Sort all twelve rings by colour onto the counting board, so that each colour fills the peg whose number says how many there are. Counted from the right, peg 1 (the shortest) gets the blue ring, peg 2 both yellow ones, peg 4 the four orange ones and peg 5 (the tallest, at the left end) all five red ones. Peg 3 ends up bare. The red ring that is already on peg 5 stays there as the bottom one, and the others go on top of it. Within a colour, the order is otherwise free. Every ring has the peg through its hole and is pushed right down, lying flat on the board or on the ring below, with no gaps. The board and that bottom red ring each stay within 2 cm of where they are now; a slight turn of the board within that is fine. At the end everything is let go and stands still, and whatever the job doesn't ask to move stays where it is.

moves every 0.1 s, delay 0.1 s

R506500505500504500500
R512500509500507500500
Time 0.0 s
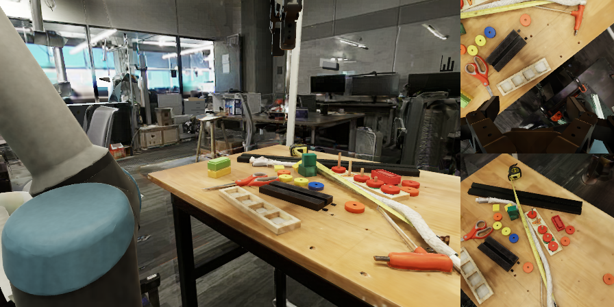C513 R520491370498600501497501400085

R530502523500518500487
R546505535499528500487
R563517548499538500476
R575530557499546500476
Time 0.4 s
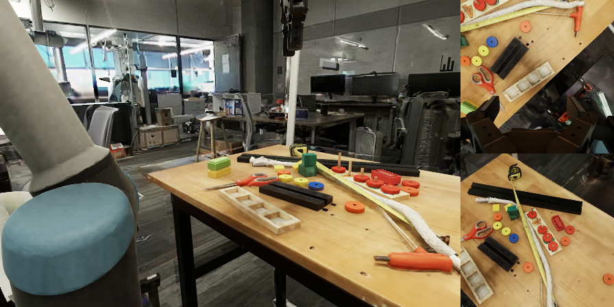C513 R528491376499600501481500402078

R582546563499551500472
R586558567499553500477
R588567568499554499480
R589572569499555499484
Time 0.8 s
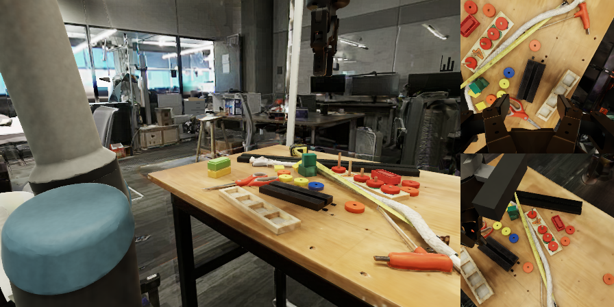C513 R548502391499600500442500419054

R585573566499553499491
R582572564500551500500
R566561552500541500500
R552550541500532500500
